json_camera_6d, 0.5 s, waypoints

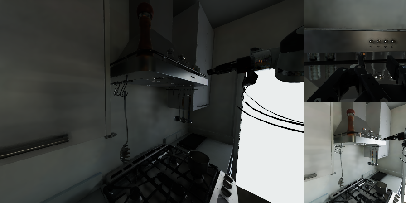R 327 -165 544, -79 7 61, -61 6 -79, 42. Camera 677, 2 -100 -9
{"arm": {"position": [0.327, -0.165, 0.544], "rotation": [0.093, 0.996, 0.007, -0.607, 0.063, -0.792], "gripper": 0.042}}

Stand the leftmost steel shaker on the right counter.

{"arm": {"position": [0.301, -0.244, 0.572], "rotation": [0.073, 0.997, 0.013, -0.628, 0.056, -0.776], "gripper": 0.042}}
